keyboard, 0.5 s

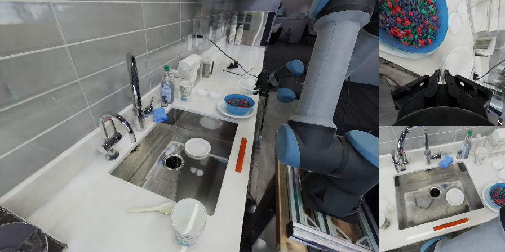R 436 440 964, -24 73 63, -26 -68 68, 13. Camera 698, 3 60 80, 100 -4 0

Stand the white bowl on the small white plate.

> r29
